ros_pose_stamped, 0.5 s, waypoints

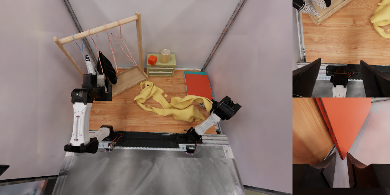R 337 -567 18, 90 3 -44, 43 -28 86, 26. L 190 304 300, 60 1 -80, 0 -100 0, 87. Camera -195 11 954, 51 2 -86, 3 -100 -1
right_pose: {position: {x: 0.3365, y: -0.5667, z: 0.0177}, orientation: {x: 0.672, y: 0.517, z: 0.431, w: 0.309}}
right_gripper: {position: 0.0256}
left_pose: {position: {x: 0.1903, y: 0.3038, z: 0.2999}, orientation: {x: -0.949, y: -0.001, z: -0.314, w: 0.002}}
left_gripper: {position: 0.0870}

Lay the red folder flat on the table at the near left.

right_pose: {position: {x: 0.3410, y: -0.5748, z: 0.0179}, orientation: {x: 0.676, y: 0.508, z: 0.411, w: 0.339}}
right_gripper: {position: 0.0401}
left_pose: {position: {x: 0.1900, y: 0.3040, z: 0.2999}, orientation: {x: -0.949, y: -0.001, z: -0.314, w: 0.002}}
left_gripper: {position: 0.0876}
